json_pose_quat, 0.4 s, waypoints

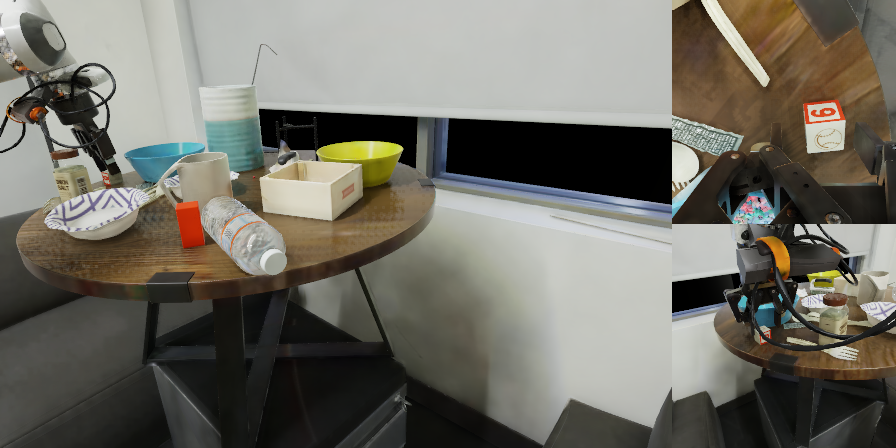R 504 350 37, 23 -3 -97, 11 99 0, 58. Camera 93 -595 238, 74 56 -37, 59 -81 -5
{"arm": {"position": [0.504, 0.350, 0.037], "rotation": [0.117, 0.052, 0.992, -0.008], "gripper": 0.058}}

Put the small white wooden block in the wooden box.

{"arm": {"position": [0.506, 0.356, 0.025], "rotation": [0.105, 0.044, 0.994, -0.006]}}
